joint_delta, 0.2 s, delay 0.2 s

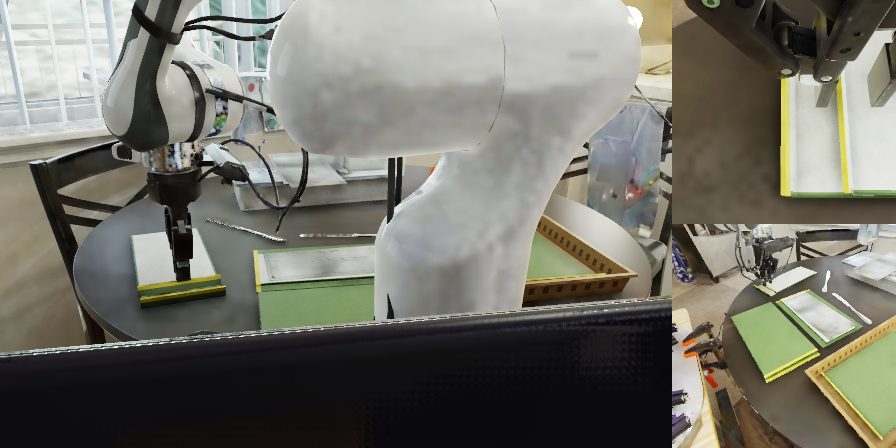R joints 10 30 15 -126 -16 155 -63, 492 250 42, 0 1 -100, 98 21 0, 27. Camera -407 143 433, 93 -14 -34, -15 -99 0

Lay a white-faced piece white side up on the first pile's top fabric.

R506498494502498491508501
